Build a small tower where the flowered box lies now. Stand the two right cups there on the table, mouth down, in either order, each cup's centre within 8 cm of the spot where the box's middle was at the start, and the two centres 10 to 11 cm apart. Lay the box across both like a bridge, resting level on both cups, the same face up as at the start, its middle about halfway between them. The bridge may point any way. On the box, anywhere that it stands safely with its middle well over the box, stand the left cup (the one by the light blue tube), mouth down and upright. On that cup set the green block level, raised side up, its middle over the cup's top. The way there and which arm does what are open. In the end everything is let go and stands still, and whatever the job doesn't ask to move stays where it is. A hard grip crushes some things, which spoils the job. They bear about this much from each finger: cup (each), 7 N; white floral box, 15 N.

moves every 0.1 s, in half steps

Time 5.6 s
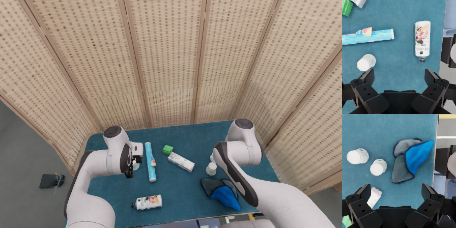C549 R566711346501600498507498400085e573624230 L440711339503600499510499401085e449624222

R503514512500484500500 L515512510500506500500
R503528526500468500500 L532524519500510500500
R506544541500456500500 L549538529500516500500
R507558547500448500500 L561548538500520500500
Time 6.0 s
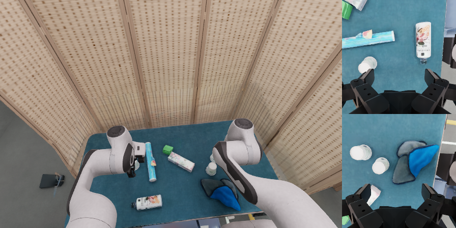C549 R566714349501600499521499402085e574623233 L443712341502600499506499400085e448623224

R509566551498446500500 L566556541500520500500
R509568551498444500500 L566558541500520500500
R509566553498444500500 L564558541500520498500
R509564553498444500500 L564556541500520498500
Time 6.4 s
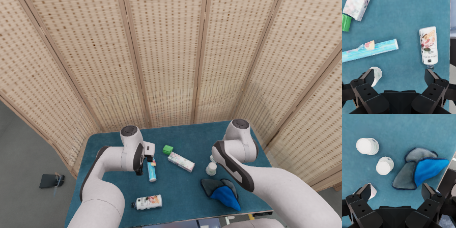C549 R567722356500600500546500411085e575620243 L452720346501600499497499400085e447620232

R509560555498444498500 L562554540500520498500
R510560557498444498500 L564552541500520498500
R510560559498444498500 L566550543500520498500
R510560559498444498500 L566550545500522498500
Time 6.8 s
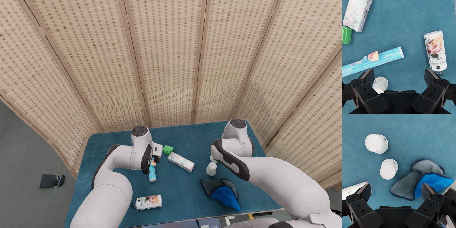C549 R567730363500600500568500427085e576617254 L460727351500600499488499401085e447618241

R510562559498442498500 L566550545500522496500
R510562559498442498500 L568552547500520496500
R510562559498444498500 L568552545500520496500
R510562559498444498500 L568552545500520498500
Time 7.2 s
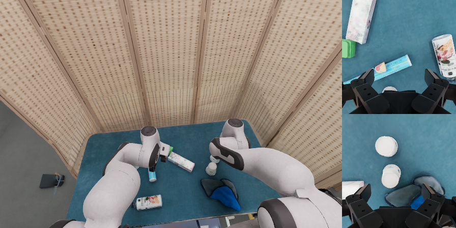C549 R569738370500600500586500449085e575617266 L469733356500600500478500402085e448617252

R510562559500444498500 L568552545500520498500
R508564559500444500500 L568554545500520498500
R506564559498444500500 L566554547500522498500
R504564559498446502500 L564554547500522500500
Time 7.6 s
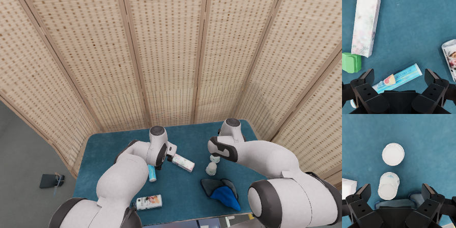C549 R570745377501600500597499475085e573618278 L478740361501600500470500405085e451617262

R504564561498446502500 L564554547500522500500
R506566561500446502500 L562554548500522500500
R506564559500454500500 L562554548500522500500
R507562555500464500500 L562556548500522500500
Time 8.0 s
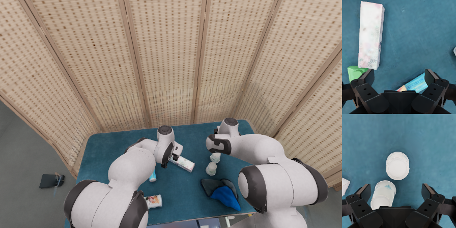C549 R571753384500600500600500500085e570621289 L487746366501600499461500408085e453619273

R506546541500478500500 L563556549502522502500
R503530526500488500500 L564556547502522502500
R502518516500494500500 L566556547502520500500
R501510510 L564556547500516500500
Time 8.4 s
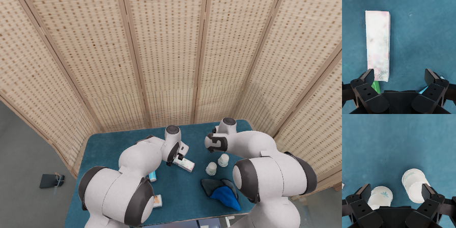C549 R571757387500600500600500506085e569623294 L495753372500600499452500412085e456622284

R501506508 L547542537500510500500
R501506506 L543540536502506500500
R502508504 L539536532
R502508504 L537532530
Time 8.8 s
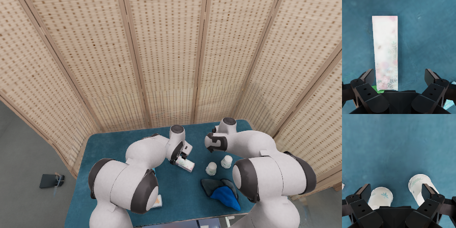C549 R571757388500600500600500507085e568623295 L501758376500600499449499414085e458625291

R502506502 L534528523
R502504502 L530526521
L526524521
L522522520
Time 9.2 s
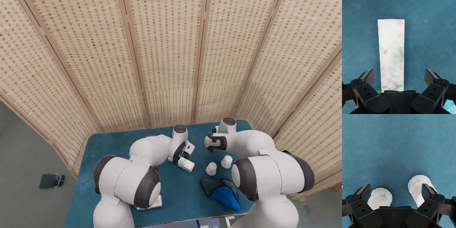C549 R571758388500600500600500507085e568623296 L505760378500600499449499414085e460627295

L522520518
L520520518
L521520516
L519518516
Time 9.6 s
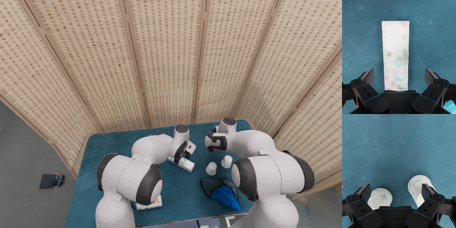C549 R571758388500600500600500507085e568623296 L507762379500600499449499414085e461629297

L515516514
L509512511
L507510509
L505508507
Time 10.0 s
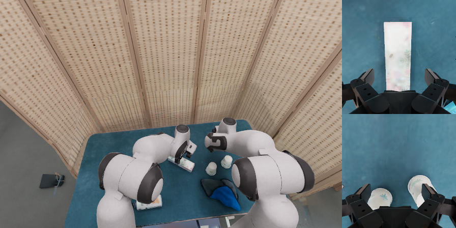C549 R571758388500600500600500507085e568623296 L508763380500600499449499414085e461630298

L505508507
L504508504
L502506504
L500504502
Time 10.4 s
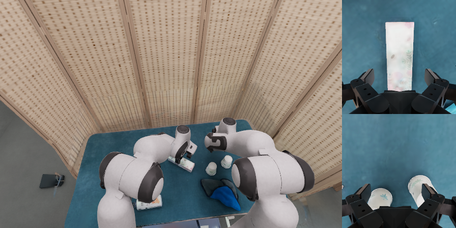C549 R571758388500600500600500508085e568623296 L508764380500600500449500414085e461630299

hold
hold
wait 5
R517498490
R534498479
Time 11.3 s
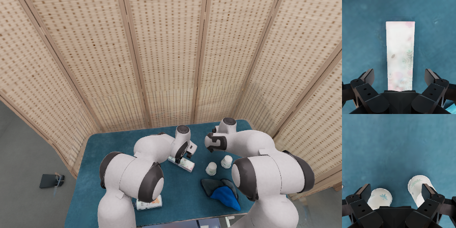C549 R572758388500600500600500507085e568623296 L508764380500600500449500414085e462630299

R553498469
R562498462
R550496467
R543496468
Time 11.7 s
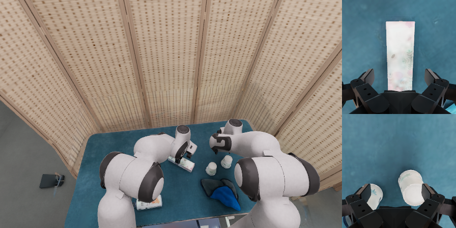C549 R580758385500600499600500507085e570623294 L508764380500600500449500414085e462630299

R537496472
R535496471
R533498475
R530496479
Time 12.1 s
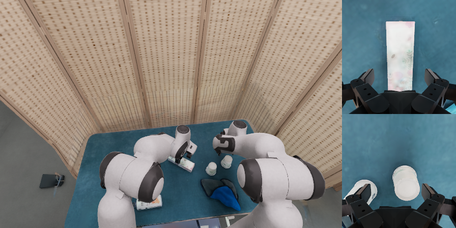C549 R584758382500600499600500506085e572622292 L508764380500600500449500414085e462630299

R526496480
R524496482
R524498482
R524498482
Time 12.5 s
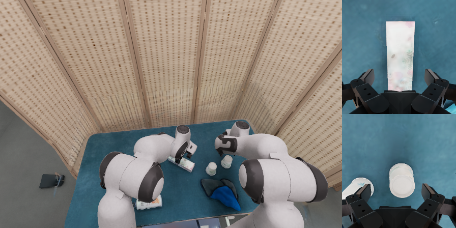C549 R587758380499600499600501506085e572621291 L508764380500600500449500414085e462630299

R526498482
R519498486
R515498487
R511496491
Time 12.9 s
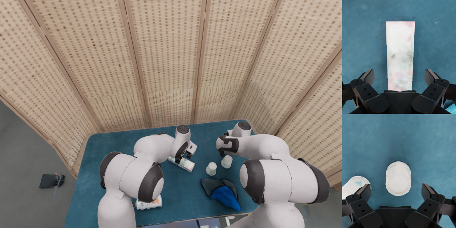C549 R588758379499600500600501506085e573621291 L508764381500600500449500414085e462630299

R509498491
R509498491
R509498491
R507498493
R505496494
hold
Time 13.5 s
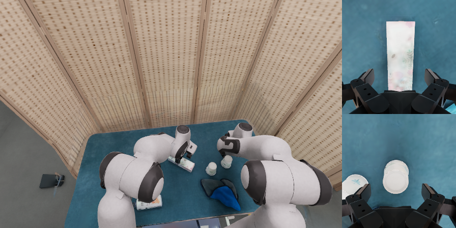C549 R590758378500600500600500507085e573621290 L508764381500600500449500414085e462630299

hold
R496500502
hold
hold
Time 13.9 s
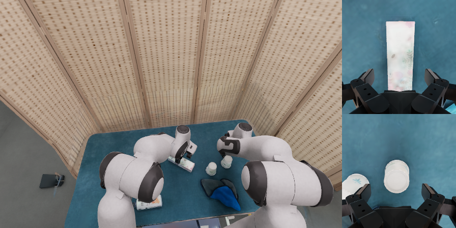C549 R589758378500600500600500508085e574621289 L508764380500600500449500414085e462630299

hold
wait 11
L493522505
L485542509
L489568511
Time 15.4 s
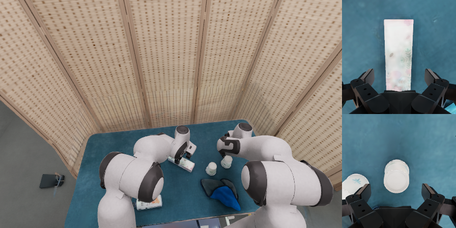C549 R589758378500600500600500507085e574621289 L507765380500600500449500414085e462631300

L495588514
L505598513
L509600513
R500524502 L513572513
